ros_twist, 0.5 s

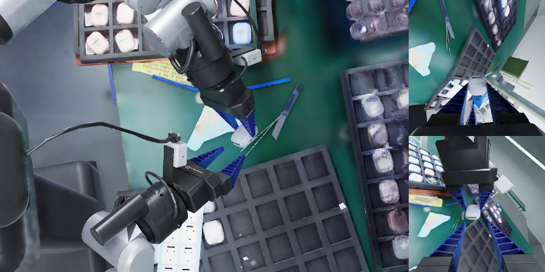R 437 -5 261, 77 54 -35, 62 -50 60, 54. L 477 41 240, 36 -55 -75, 55 -53 65, 44. Camera 354 -167 1232, 4 21 -98, 98 -19 0

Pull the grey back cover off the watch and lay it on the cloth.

right_twist: {linear: {x: 0.004, y: 0.018, z: 0.005}, angular: {x: -0.10, y: -0.11, z: 0.16}}
right_gripper: {position: 0.054}
left_twist: {linear: {x: 0.011, y: -0.001, z: 0.016}, angular: {x: -0.15, y: 0.07, z: 0.20}}
left_gripper: {position: 0.000}
